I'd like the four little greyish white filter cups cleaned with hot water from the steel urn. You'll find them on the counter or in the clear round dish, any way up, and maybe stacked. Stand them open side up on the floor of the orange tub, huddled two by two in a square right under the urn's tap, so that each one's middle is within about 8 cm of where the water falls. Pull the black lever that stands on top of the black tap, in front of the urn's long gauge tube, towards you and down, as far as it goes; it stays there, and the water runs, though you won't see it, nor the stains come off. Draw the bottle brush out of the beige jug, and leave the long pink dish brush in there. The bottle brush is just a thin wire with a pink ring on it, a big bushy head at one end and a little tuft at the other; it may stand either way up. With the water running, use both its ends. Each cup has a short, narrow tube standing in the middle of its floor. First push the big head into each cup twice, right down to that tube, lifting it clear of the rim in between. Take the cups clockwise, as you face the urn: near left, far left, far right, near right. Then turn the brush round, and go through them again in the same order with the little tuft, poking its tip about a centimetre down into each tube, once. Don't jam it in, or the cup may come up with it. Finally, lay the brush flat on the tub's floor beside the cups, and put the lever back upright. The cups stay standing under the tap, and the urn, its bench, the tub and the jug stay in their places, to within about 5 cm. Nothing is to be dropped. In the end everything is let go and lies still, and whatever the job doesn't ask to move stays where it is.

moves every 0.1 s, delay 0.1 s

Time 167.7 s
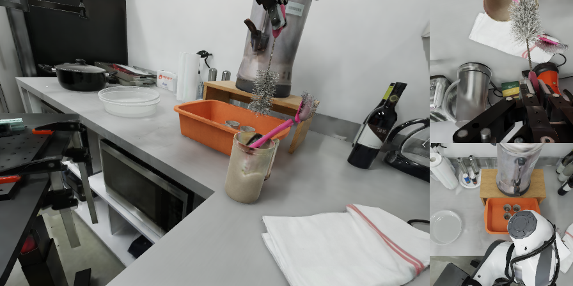C525 R523486350543582462572495569009e389393338

R495495528496482498491
R495494531496481498491
R496493536496479498491
R497493537497478498491e489499505
R499494539497475497491
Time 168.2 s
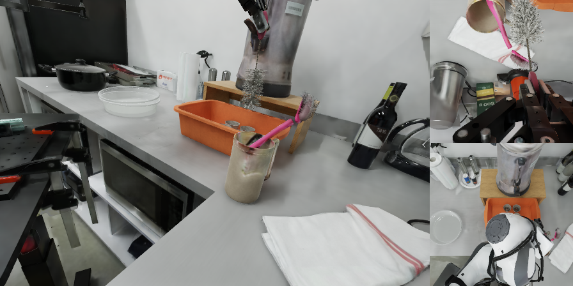C525 R520487362551580469559493581009e384392344

R500496540496471497491
R505499536495468497491
R508502531494467497491
R513505524494466498491
R516508521494466499491
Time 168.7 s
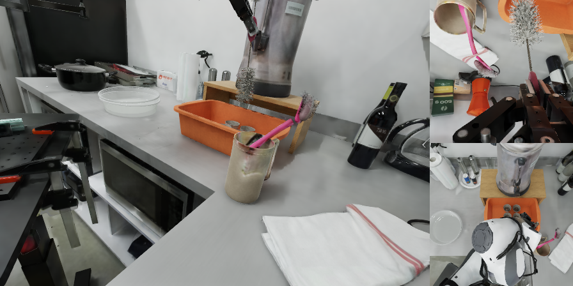C525 R518488378562578487530492595009e382392345

R516514525495465500491
R516519531496465500491
R511524540497466501491
R508526546498468501491
R508521545498472500491
